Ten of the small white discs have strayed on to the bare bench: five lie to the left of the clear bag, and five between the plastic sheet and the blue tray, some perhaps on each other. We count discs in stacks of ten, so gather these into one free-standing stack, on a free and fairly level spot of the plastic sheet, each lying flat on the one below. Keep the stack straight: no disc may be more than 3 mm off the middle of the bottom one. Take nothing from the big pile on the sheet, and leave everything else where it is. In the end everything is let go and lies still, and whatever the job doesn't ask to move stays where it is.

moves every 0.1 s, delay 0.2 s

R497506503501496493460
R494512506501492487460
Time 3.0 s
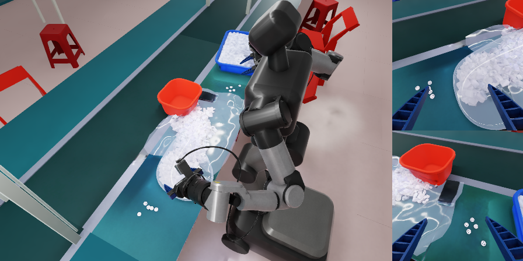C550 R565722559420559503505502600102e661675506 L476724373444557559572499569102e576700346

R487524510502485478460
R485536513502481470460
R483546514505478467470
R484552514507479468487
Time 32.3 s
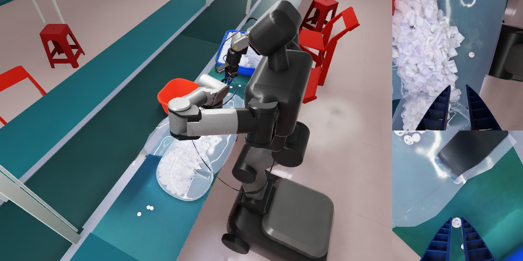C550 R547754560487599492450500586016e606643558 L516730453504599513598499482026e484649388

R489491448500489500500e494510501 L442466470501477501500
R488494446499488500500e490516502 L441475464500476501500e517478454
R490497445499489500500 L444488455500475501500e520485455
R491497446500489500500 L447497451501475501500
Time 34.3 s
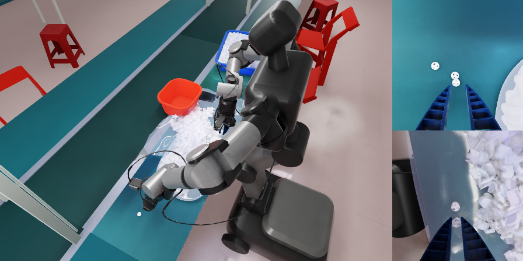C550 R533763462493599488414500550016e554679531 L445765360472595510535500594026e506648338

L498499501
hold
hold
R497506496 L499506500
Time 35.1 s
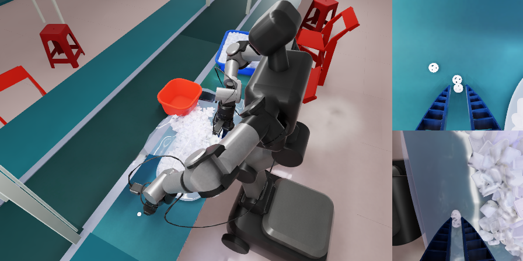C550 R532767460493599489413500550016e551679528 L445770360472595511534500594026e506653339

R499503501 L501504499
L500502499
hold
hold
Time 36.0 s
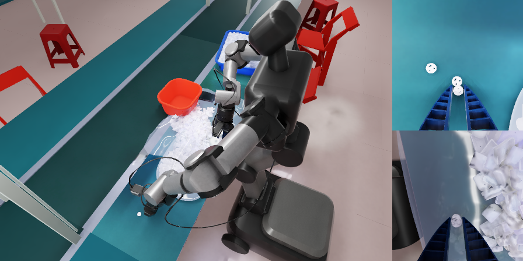C550 R532770460493599489413500550020e549677526 L445773360472595511534500594019e505656339

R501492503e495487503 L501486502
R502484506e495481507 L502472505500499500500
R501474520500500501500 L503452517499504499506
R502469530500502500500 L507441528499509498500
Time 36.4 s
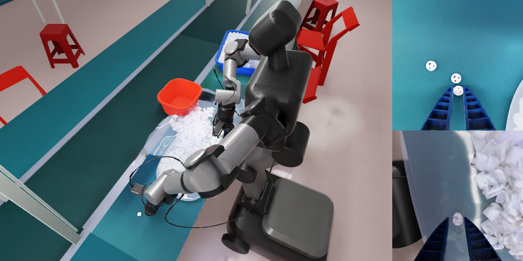C550 R532768460494599488413500550027e549674528 L446770360472596510534500594016e506653339

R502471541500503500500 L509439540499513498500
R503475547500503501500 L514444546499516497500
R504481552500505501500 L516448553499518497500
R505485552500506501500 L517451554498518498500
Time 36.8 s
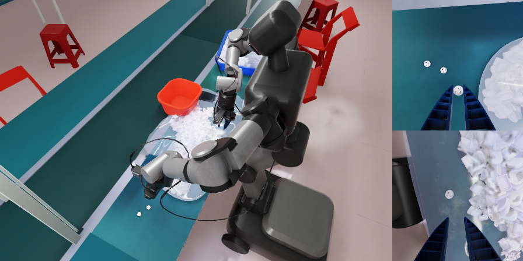C550 R534757473494599488415501552027e554664538 L451749371478597511546500589016e509640337

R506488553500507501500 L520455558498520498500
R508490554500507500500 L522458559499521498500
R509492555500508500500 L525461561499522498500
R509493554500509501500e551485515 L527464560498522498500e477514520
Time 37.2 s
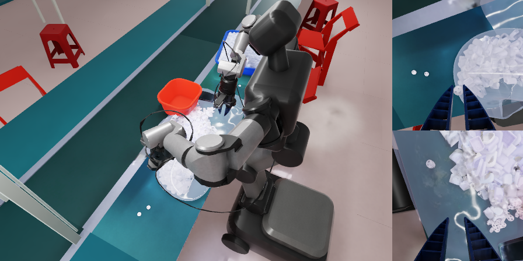C550 R536751494492599488418501558027e571653551 L459730392486598512567500574016e508637339

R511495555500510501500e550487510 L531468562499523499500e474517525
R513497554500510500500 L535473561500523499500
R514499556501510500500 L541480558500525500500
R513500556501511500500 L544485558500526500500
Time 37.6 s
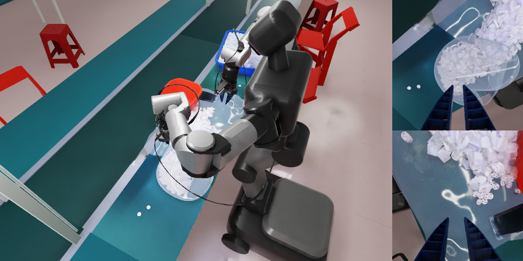C550 R539748515490599488425501567027e590646557 L471717416493599512586500550016e498641348

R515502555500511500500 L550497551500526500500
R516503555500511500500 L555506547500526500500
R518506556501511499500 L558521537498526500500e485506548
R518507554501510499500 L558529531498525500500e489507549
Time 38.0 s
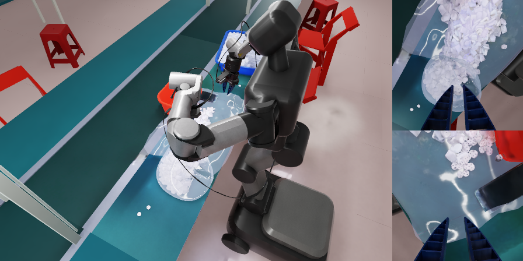C550 R544748536488599489435501576027e603639558 L489713439498599513598500518016e489646365

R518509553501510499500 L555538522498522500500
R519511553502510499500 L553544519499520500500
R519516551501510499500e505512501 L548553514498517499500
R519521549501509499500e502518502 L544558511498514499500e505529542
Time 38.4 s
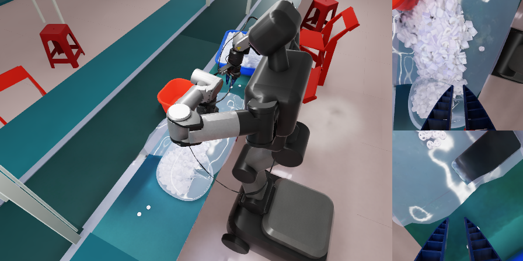C550 R550752558487599491446500584027e608638557 L511726452501599512599501486016e484652385

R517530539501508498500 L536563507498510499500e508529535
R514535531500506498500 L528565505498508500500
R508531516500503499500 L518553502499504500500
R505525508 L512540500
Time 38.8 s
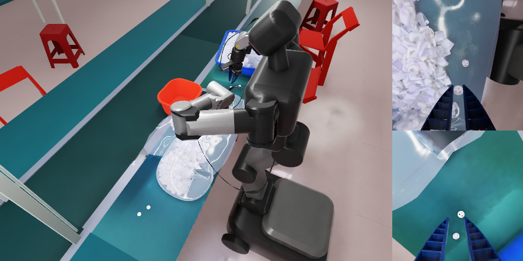C550 R556761576487599494455500589027e608644558 L527750457503599510595501469016e486664400

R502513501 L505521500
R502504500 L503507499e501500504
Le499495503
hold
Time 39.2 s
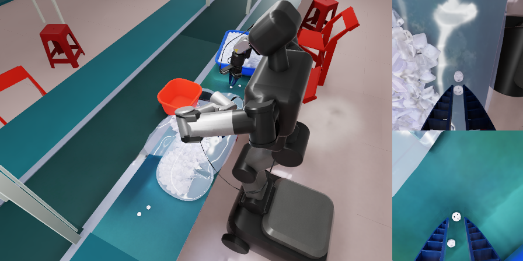C550 R557769579488599494457500590027e605651558 L531764458503599510594500467016e489674404

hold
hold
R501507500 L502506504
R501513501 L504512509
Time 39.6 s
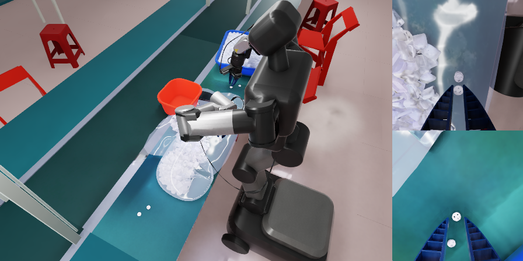C550 R557769579488599494457500590027e605651558 L531764458503599510594501467016e489673405

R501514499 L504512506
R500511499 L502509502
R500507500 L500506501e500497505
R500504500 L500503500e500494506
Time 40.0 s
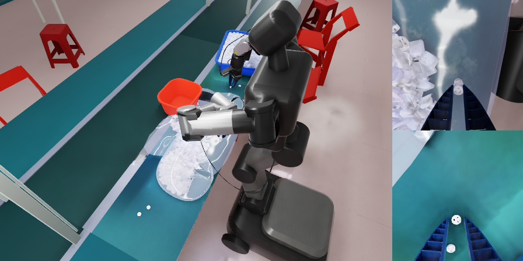C550 R557773579488599494457500590027e604654558 L532767460503599510594500467016e490675407

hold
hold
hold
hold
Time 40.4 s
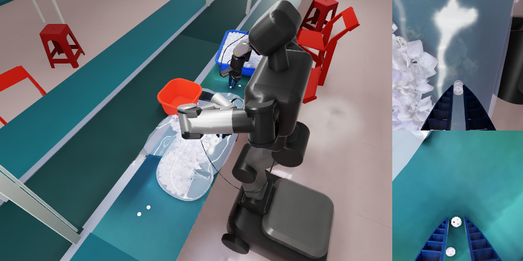C550 R557774579488599494457500590027e603655558 L532769460503599510594500467016e490674408

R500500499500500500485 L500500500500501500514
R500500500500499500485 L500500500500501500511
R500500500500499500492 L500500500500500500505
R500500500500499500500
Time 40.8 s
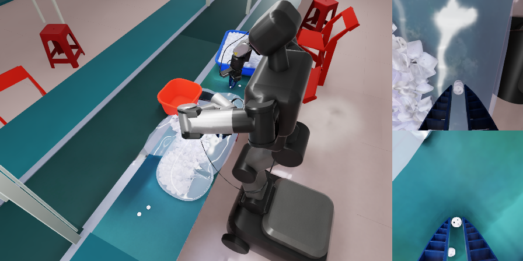C550 R557775579488599494457500590018e603655558 L532769460503599510594500466023e490674408

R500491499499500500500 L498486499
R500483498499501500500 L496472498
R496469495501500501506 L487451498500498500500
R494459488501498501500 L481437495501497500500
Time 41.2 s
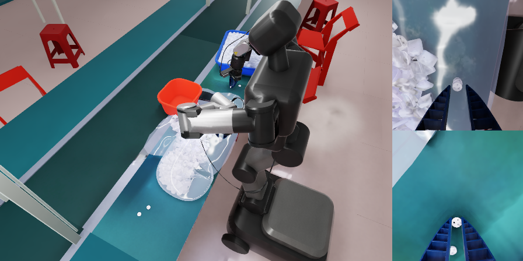C550 R558773578488599493457501590016e604653558 L532765460504600509594500466026e489671407

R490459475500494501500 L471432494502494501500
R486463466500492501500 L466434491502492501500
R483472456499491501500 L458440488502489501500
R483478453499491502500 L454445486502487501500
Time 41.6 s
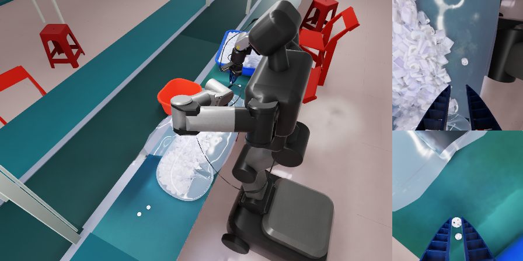C550 R555758571488599493454500589016e608643557 L524741456504600509596499473026e485655398

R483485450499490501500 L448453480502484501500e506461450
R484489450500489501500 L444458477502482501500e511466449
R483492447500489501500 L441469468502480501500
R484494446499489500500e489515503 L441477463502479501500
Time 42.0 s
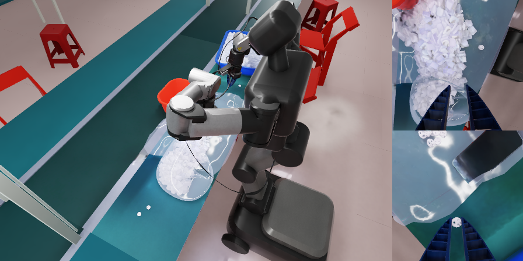C550 R549751552488599491444500583016e608639557 L505720448502599511600499492026e486640379

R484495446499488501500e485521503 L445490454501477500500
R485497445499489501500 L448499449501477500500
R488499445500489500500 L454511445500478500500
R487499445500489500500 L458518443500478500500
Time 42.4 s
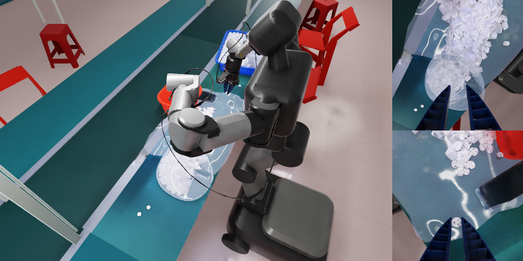C550 R544748534488599490434500575016e604643558 L484712435497599514598500518026e492634361

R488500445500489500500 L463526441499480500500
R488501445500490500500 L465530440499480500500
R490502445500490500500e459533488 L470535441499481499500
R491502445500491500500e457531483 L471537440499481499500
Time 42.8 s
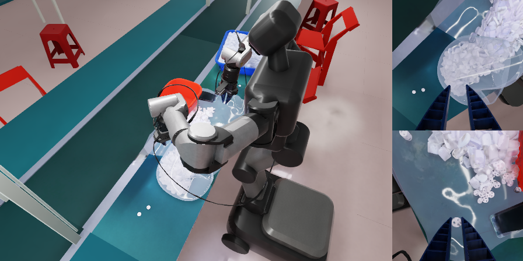C550 R539749509491599489424500565016e589655557 L465720409493599513587500550026e501635346

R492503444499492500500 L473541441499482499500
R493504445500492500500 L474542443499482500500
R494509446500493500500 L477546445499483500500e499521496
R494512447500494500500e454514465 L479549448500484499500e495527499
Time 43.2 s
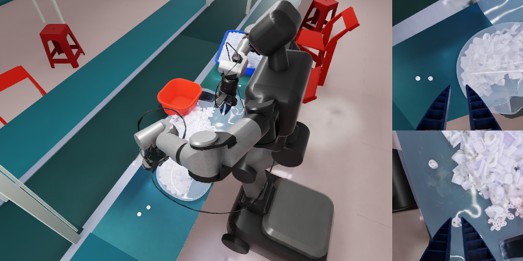C550 R536750487492599489418500557016e572667549 L452735386490599510571500571026e505638342

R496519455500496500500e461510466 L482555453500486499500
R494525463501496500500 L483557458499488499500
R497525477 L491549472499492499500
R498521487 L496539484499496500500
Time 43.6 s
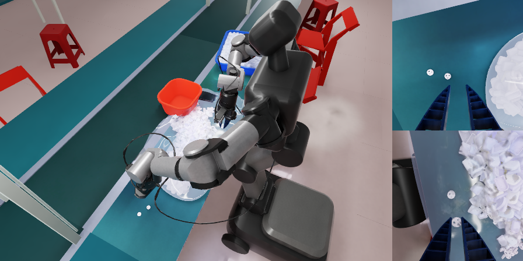C550 R534755469493599488415500552016e557674537 L444753368488599509556500583026e503647342

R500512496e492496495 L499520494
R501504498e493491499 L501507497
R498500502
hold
